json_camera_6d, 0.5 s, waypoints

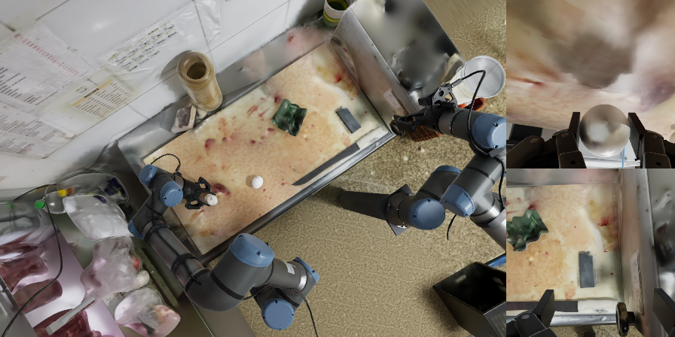R 483 -185 1036, -25 -34 91, 84 -54 3, 88. L -182 129 1384, 63 35 69, 45 -89 4, 45. Camera 1447, 0 -4 -100
{"right": {"position": [0.483, -0.185, 1.036], "rotation": [-0.480, -0.772, -0.417, 0.841, -0.540, 0.031], "gripper": 0.088}, "left": {"position": [-0.182, 0.129, 1.384], "rotation": [-0.632, -0.290, 0.718, 0.454, -0.890, 0.040], "gripper": 0.045}}

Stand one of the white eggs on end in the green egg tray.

{"right": {"position": [0.483, -0.185, 1.036], "rotation": [-0.480, -0.772, -0.417, 0.841, -0.540, 0.031], "gripper": 0.088}, "left": {"position": [-0.183, 0.126, 1.365], "rotation": [-0.652, -0.300, 0.696, 0.454, -0.890, 0.041], "gripper": 0.043}}
